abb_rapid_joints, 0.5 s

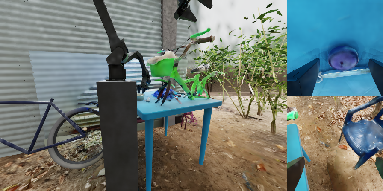R joints -12 69 73 -44 0 0, 340 -284 458, 74 -16 -65, -22 -98 -1, 86. L joints 35 150 91 -50 -3 10, 275 417 20, -31 -14 -94, 42 -91 0, 61. Camera -13 -641 205, 29 94 -19, 96 -29 0
T_ROB_R: MoveAbsJ [-12.1,69.2,72.8,-44.4,0.1,0.5], vmax, fine, tool0;
T_ROB_R: g_MoveTo 85.7;
T_ROB_L: MoveAbsJ [35.3,150.1,90.9,-50.3,-3.4,9.6], vmax, fine, tool0;
T_ROB_L: g_MoveTo 61.0;

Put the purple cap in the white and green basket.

T_ROB_R: g_MoveTo 85.8;
T_ROB_L: MoveAbsJ [35.3,150.9,91.3,-50.2,-3.4,9.6], vmax, fine, tool0;
T_ROB_L: g_MoveTo 2.5;
